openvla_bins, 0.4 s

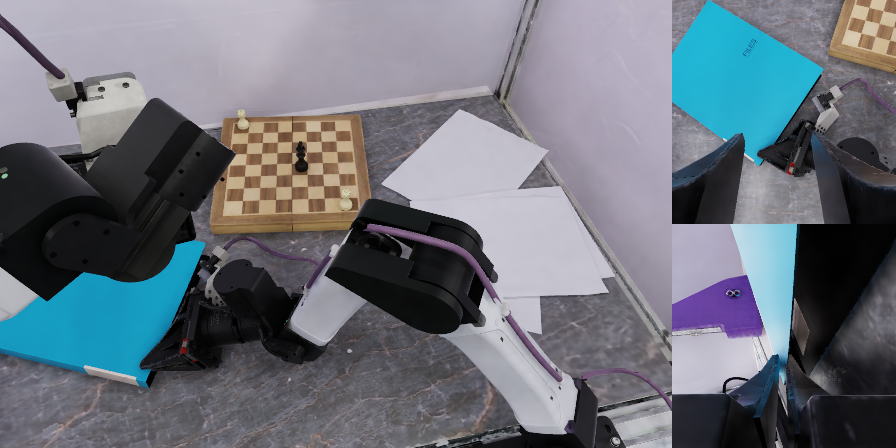R -262 193 731, -95 19 26, 32 58 75, 6. L -211 -7 538, -39 -28 88, 91 -24 33, 50. Camera 717, 1 -63 -77

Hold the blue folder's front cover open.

161 160 104 194 163 146 0 128 128 128 128 129 128 140
